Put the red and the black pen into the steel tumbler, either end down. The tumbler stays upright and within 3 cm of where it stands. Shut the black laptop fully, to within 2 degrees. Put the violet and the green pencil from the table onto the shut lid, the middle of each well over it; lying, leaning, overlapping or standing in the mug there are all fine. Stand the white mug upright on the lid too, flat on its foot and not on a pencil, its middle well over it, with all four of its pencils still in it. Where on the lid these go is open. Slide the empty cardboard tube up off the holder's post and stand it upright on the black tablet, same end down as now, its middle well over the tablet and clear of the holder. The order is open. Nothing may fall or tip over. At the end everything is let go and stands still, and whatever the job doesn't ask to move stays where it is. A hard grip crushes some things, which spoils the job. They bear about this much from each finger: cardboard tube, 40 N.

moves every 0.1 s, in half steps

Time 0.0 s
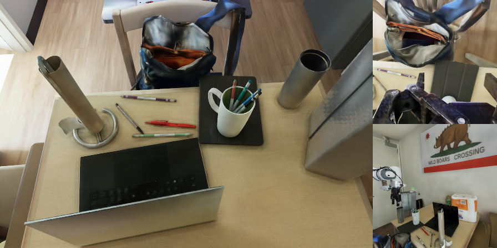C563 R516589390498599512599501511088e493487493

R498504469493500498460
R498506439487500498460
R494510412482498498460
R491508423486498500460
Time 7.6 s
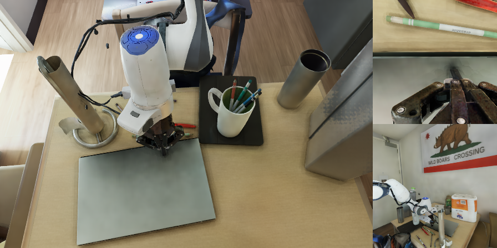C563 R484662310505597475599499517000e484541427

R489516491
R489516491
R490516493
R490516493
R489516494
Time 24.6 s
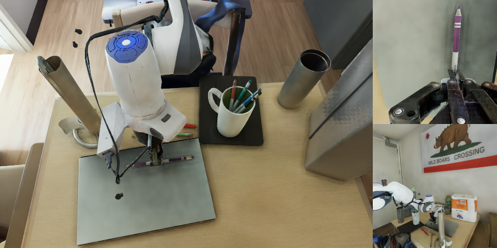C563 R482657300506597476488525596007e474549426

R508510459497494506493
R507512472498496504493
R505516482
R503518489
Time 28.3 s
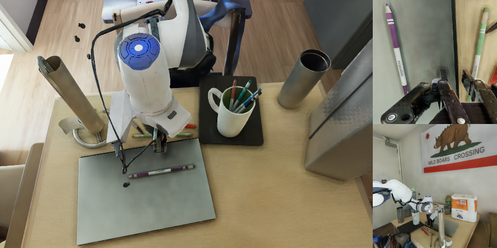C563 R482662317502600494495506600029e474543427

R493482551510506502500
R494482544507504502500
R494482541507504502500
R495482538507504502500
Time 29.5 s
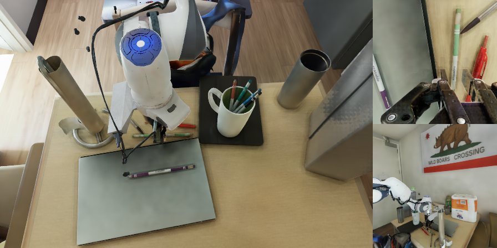C563 R481662325501600500498500600029e474539429

R500482511
R501486510
R503492506
hold
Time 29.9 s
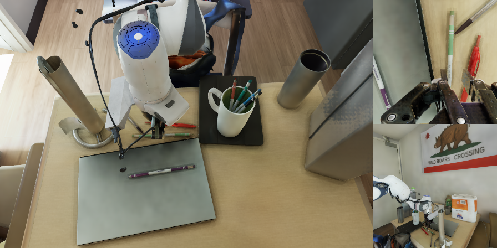C563 R481660326501600500499500600029e474536430

R503504500
R503506497
R502504496
R502504493
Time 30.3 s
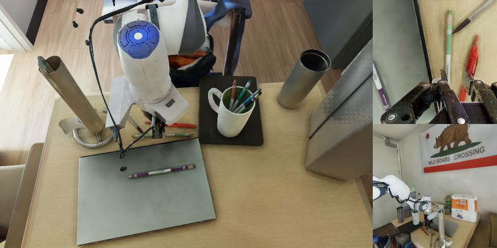C563 R481660327501600501499499600029e474535430

R502502493
R502502493
R500502492
R499502493
R499502493
R499502493
R499502493
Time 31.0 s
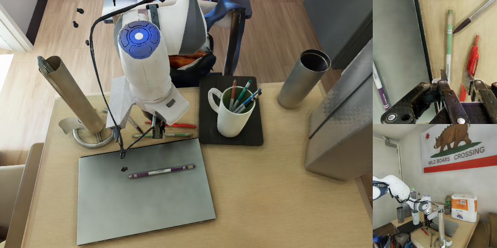C563 R481660327501600501499499600029e475535430

R500502494
R500504494
R502504496
R502504496
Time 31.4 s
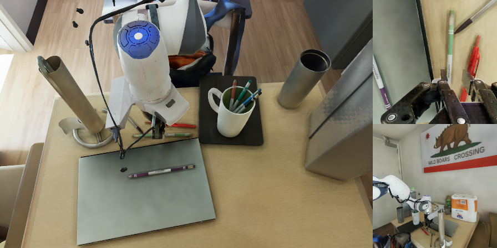C563 R481659326501600500499500600029e475536430

R501504499
hold
hold
hold
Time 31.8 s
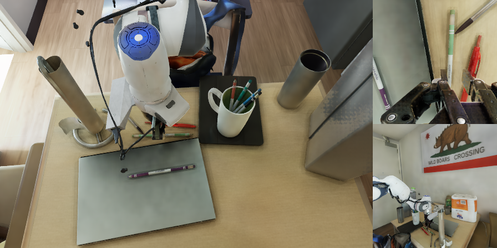C563 R481660326501600500499500600029e475536430

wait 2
R501512499500500500494
R500524497500502500494
R500530497
R499532496
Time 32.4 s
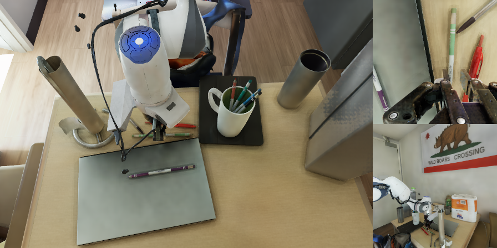C563 R482662326501600500499500600023e474537429

R497524497
R496518496
R496516496
R497516497
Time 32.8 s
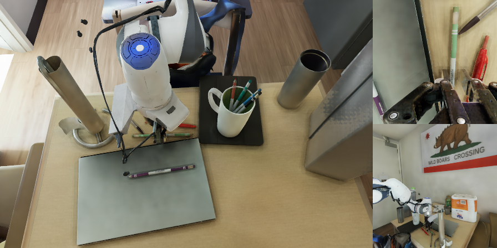C563 R482666326502600500499500600023e474540428

R497518497
R497518497
R497512497
R496510498
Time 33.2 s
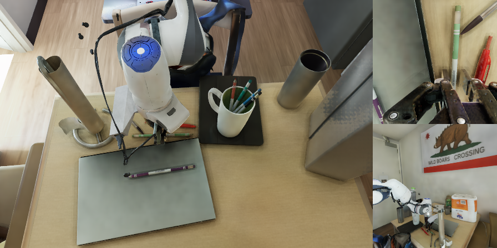C563 R482667325502600500499500600023e475541428

R497510500
R496510501
R496510501
R496510501
R496510501
R496510501
R496510501
R496510501
R497510503
R497508503
R497508503
R497508503501502501477
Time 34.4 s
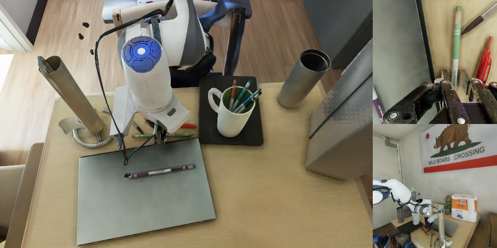C563 R482667325502600500499500600021e475541428

R497508503501502501477
R497510503501502501480
R500510508501502501490
R498508510501502501493
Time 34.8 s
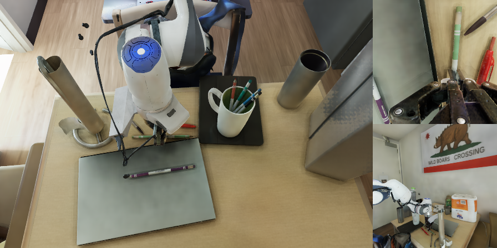C563 R481667324501600499499501600007e475541428

R498510510501502501493
R498510510501502501493
R498510510
R498510510
R498510510
R498508510
R498484510
R498460510
R498434510
R498410510
R498412513
R499424517
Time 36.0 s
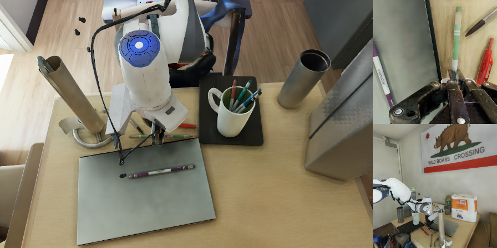C563 R480662322500600498500502600007e475540428

R505442523
R508458526507502499493
R508464526506502497493
R506464524
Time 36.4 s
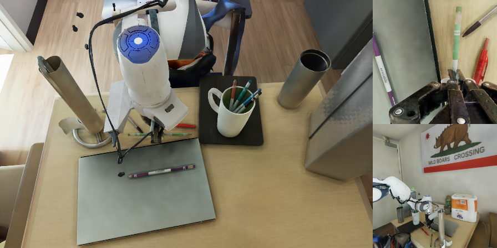C563 R480660323500600499500501600007e475538429

R508464520
R507468516
R504478510
R501490504
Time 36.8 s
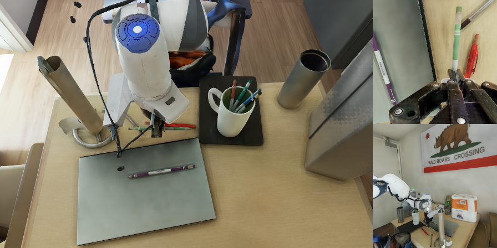C563 R481655326501600500500500600007e475534431

hold
R500508497
R500508494
R502506493
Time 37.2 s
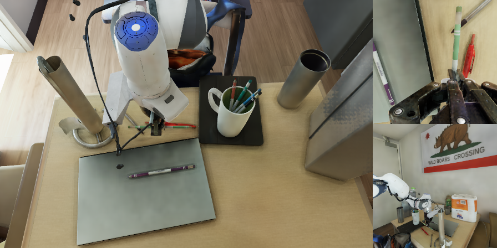C563 R481655327501600501501499600007e475533431

R500506492
R500504492
R500504492
R500504492
R500504492
R501506460494494500493
R501506431489486500493
R500508404483480499493
R500510421486482500493
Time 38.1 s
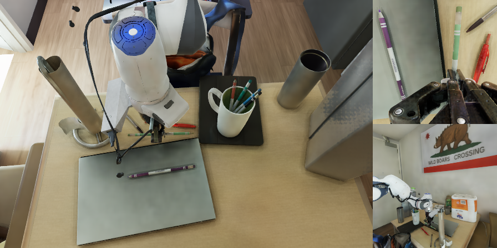C563 R481655319503600496497504600007e474537429

R498514422486482502493
R498516425487482504493
R499514426487482504493
R499512432487484504493
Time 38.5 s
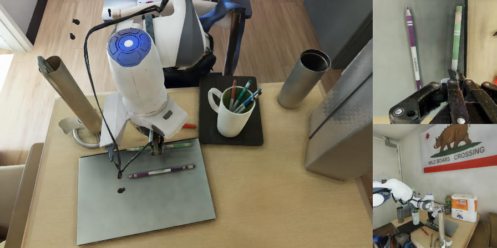C563 R481656312504600492492509599007e475544427

R499510441489484505493
R497508450491486505493
R498512463494488505493
R498516474496492507493
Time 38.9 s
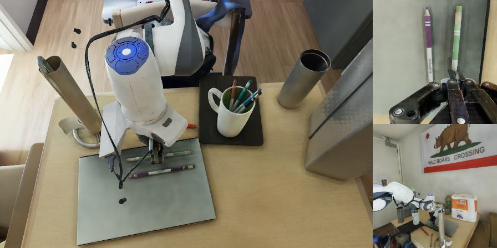C563 R481658305505599487488513598007e475550425

R498520483497492506493
R499520487498492507493
R498520489498492507493
R498516489498492507493
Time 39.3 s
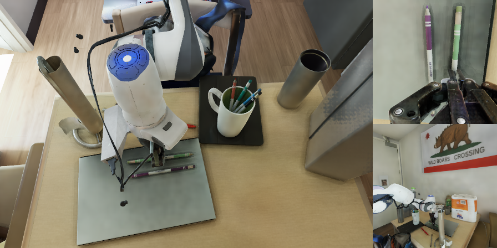C563 R482661305506599488488513598007e476553425

R498510489497492508493
R498504489497492508493
R498502489497492508493
R496502490497492508493
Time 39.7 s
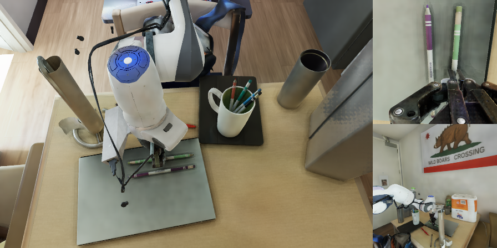C563 R482662305506599488488513598007e476554424

R496502490497492508514
R497502491498494507511
R496502493498496504510
R496502496
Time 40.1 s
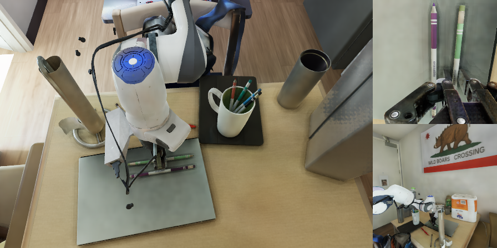C563 R482662303504599487485514598018e476555424

R493502498
R493502501
R497502503
hold
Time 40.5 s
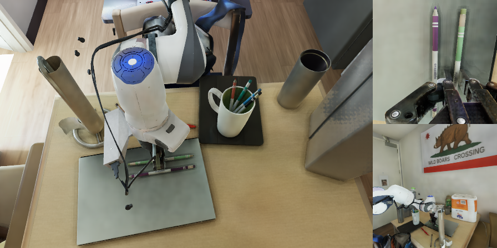C563 R481662303503599486484514598018e477555424

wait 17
R500476503
R500450503
R510428507502514496516
R518406513500526492516
R539398524500540486513
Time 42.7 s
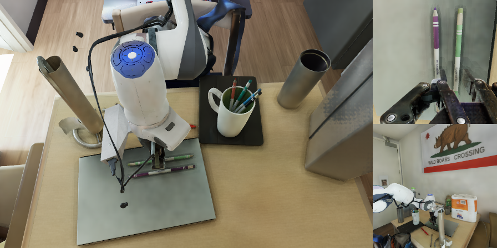C563 R482657303504599485491515599032e477551425

R554398534502546482500
R565404543501548480500
R572410545501550480500
R574412546498550480500
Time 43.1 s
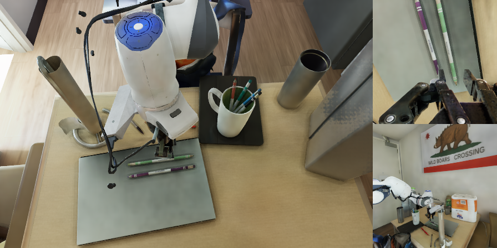C563 R491646307508599485516513598034e478540428

R574414546498550480500
R571412546498550480500
R571412546498550480500
R569410545498550480500
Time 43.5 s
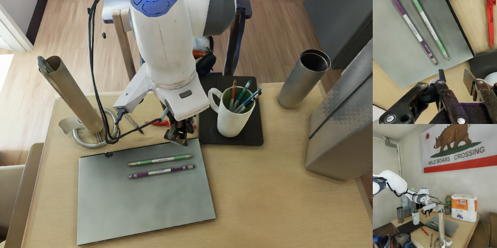C563 R500639311512598483537511592034e480530432

R569410545496550481500
R569412545496550481500
R569412545496552481500
R569414545496552481500
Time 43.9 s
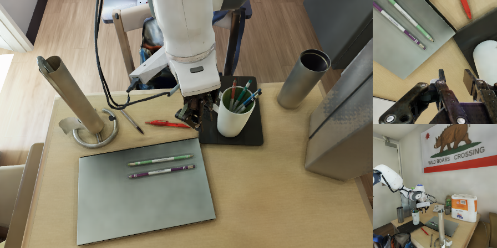C563 R511629317517596479563506578034e484520438

R568414543496550481500
R567414545496550481500
R565414543496550481500
R544430533496536487500
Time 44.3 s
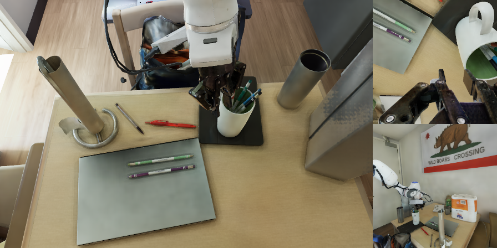C563 R521620321519595474580500560034e488512444

R525448523496522493500
R508464514497512497500
R501474507497506497500
R503478503
